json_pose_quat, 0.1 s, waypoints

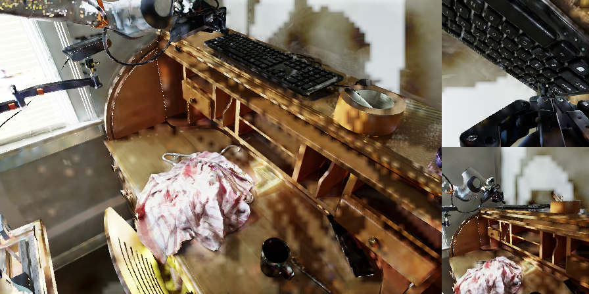R 807 281 468, 79 4 -61, -38 80 -45, 0. Camera 298 -472 730, 42 65 -63, 84 -55 0
{"arm": {"position": [0.807, 0.281, 0.468], "rotation": [0.426, -0.287, 0.849, -0.124], "gripper": 0.000}}

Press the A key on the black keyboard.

{"arm": {"position": [0.807, 0.280, 0.443], "rotation": [0.426, -0.289, 0.849, -0.122], "gripper": 0.001}}
